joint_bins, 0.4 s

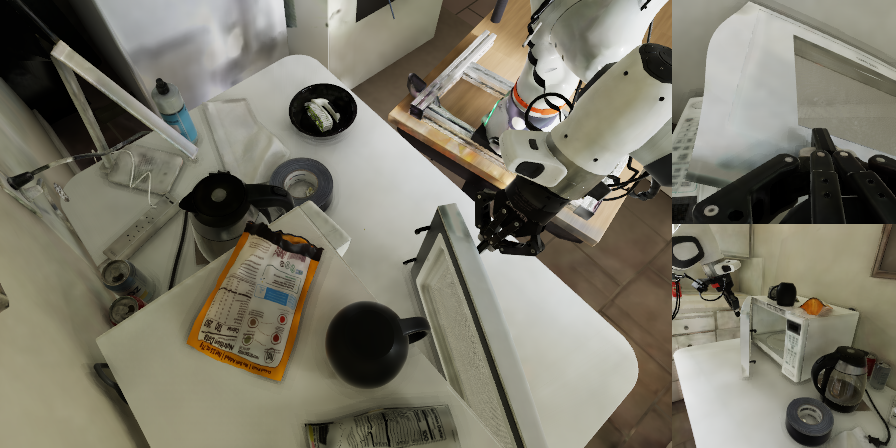R joints -37 -41 59 -156 39 147 4, 446 95 285, 39 -12 -91, 26 97 -2, 0. Camera 812 92 922, -35 -29 -89, -64 77 0

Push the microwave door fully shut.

92 154 142 143 111 149 128 0
